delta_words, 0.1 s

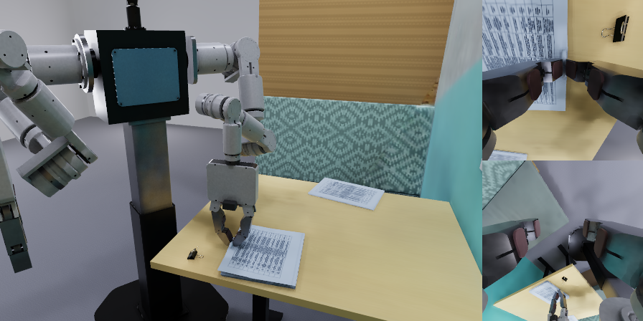R -507 472 676, 2 100 1, -54 0 84, 101. L -27 645 977, 0 100 1, -95 0 30, 16. Base. Head 16 52. Camera 672, 0 34 94, 100 0 0

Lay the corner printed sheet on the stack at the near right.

R right 0 L away 1 tipaway 0 open 9 B500500500 E499500
